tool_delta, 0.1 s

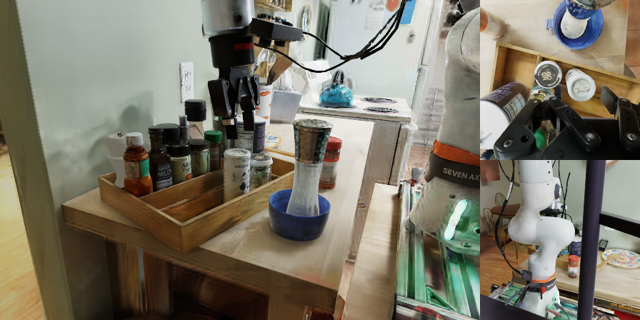R 7 141 554, 14 99 -6, -47 1 -88, 62. Camera 301, 1 34 94, 100 -3 0

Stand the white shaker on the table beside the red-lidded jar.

R498507505498502499499
